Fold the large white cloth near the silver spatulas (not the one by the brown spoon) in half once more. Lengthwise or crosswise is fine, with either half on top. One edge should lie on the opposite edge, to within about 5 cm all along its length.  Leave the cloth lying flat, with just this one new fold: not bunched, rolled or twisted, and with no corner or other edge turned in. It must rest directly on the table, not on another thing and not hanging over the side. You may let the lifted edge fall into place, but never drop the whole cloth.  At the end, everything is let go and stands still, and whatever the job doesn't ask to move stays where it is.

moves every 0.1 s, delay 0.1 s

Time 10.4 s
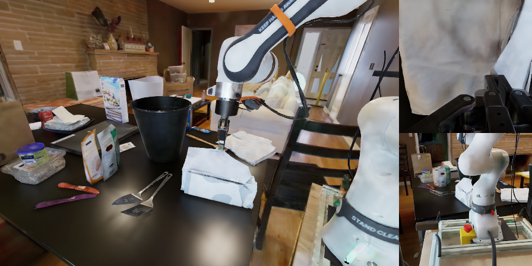C524 R524577389496599484476483404009e605448338

R505517531492498502493
R503514525493498502493
R503520525494498502493
R501525523493497502493
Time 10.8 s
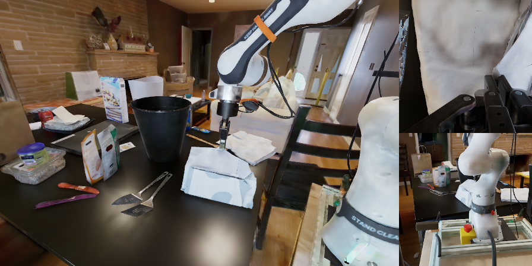C524 R526582399495598480476479405008e595450341

R502531524493497502493
R500524519494497502493
R499526520494498502493
R497528519494498503493
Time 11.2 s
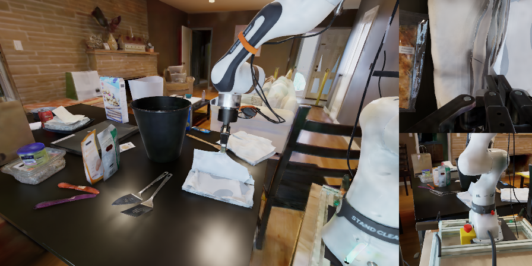C524 R529591406496597476476476406008e584453345

R497530518493498504493
R497526513493498503493
R495524508493498503493
R492521504494498504493
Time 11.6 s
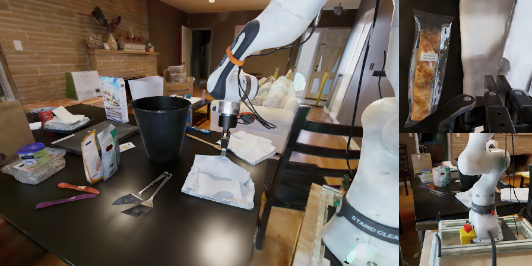C524 R531600412496596473476473407008e574458350

R490519502494498505493
R490515501494498505493
R490511500495498505493
R490508500495499505493
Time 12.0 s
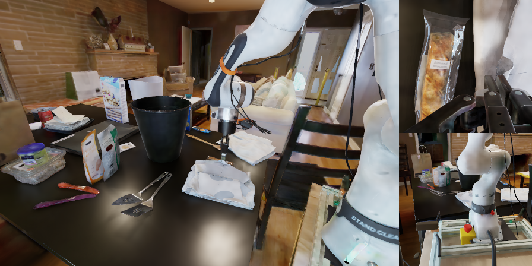C524 R532607414497596471477471407008e568462353

R490505499495499505493
R490504498495499506493
R490504498496499506493
R490504498496499506493
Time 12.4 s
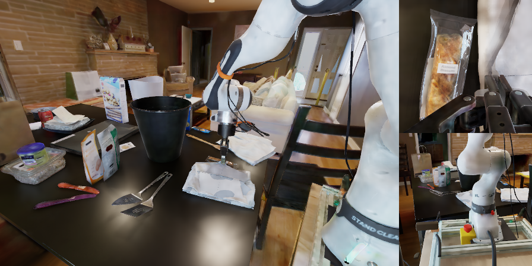C524 R532610415497595470477470408008e565465355

R489502498496499506493
R489499497496499505493
R489498497497500505493
R490497496497500505493
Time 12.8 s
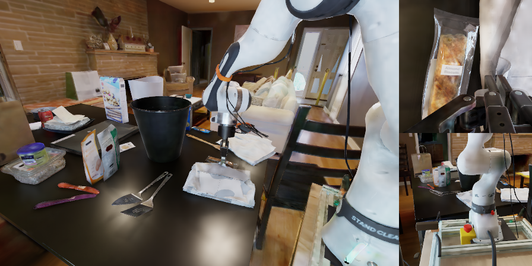C524 R532612415497595469477469408008e565466356

R490496496497500505493
R490496496497500505493
R491496496497500505493
R493497496498500503493
